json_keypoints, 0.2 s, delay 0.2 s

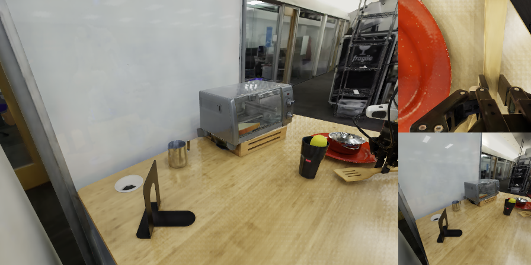R 339 -234 36, 0 -1 -100, -83 56 -1, 20. Camera 306 563 419, 71 -57 -41, -63 -77 -3
{"arm": {"points": [339.5, -232.5, 155.5, 356.0, -245.1, 35.6, 322.8, -222.8, 35.4]}}

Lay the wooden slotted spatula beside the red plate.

{"arm": {"points": [356.2, -346.5, 230.2, 362.2, -355.0, 110.3, 350.4, -338.9, 110.2]}}
